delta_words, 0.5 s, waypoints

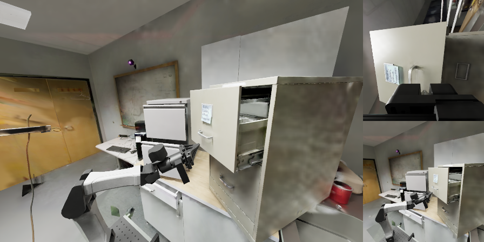R 66 247 516, 94 -30 18, 29 95 7, 0. Camera 730, -1 23 97, 100 5 0

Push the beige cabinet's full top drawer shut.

R right 18 down 5 away 6 tipleft 1
